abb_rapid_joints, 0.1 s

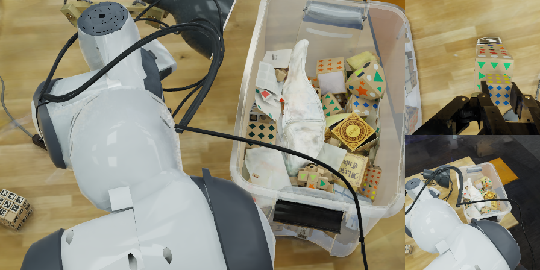R joints 5 17 -16 -120 1 138 24, 572 -117 215, 0 -7 -100, 58 81 -5, 30. Camera 1 22 1237, 44 -21 -87, -42 -91 0
MoveAbsJ [5.0,16.9,-15.7,-120.4,0.8,138.2,23.6], vmax, fine, tool0;
g_MoveTo 29.7;

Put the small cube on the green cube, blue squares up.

MoveAbsJ [4.9,17.5,-15.7,-120.9,1.3,139.5,22.9], vmax, fine, tool0;
g_MoveTo 0.3;
